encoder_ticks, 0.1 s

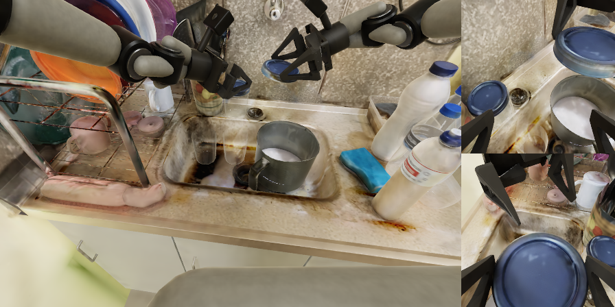R joints -96 31 -105 -56 90 -21 -74, 556 -59 239, -5 88 -47, 100 7 3, 84. L joints -106 40 -113 -89 99 -14 -22, 557 43 217, 53 -73 -43, -82 -57 -4, 89. Torso joints 602. Base. Camera 65 60 462, 70 -2 -72, -1 -100 1
955,2401,852,1410,3071,1806,1201,84,843,2501,758,1037,3176,1886,1802,89,602,0,0,2048

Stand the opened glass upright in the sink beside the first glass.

955,2401,852,1410,3071,1806,1201,68,843,2507,758,1061,3136,1886,1709,90,602,0,0,2048
